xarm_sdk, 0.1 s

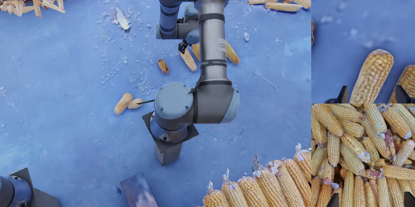R 368 -368 843, 46 -1 -89, 0 -100 1, 87. L -499 691 96, 0 0 -100, -38 92 1, 68. Camera 327 82 1410, -40 20 -90, 44 90 0
right.set_servo_cartesian([368.0, -367.9, 843.4, 179.3, -27.5, 0.5])
right.set_gripper_position(843)
left.set_servo_cartesian([-498.9, 691.1, 96.0, 179.7, -0.1, -157.4])
left.set_gripper_position(660)

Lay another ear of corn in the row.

right.set_gripper_position(850)
left.set_servo_cartesian([-494.5, 567.5, 69.1, 179.9, 0.2, -143.4])
left.set_gripper_position(656)
